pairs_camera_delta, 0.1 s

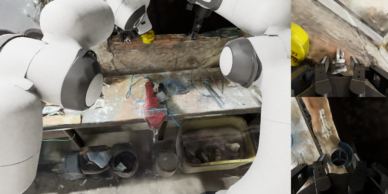R 247 -335 953, -13 51 85, 25 -81 53, 52. L -86 -292 920, -23 27 94, -78 52 -34, 45. Camera 799, 0 -55 -84

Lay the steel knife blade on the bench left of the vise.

R: position x=+2 y=-6 z=-15 rotation rx=+0.3 ry=+0.0 rz=+0.0 | L: position x=+2 y=-1 z=-15 rotation rx=+0.2 ry=-0.4 rz=+0.5 grip=+1
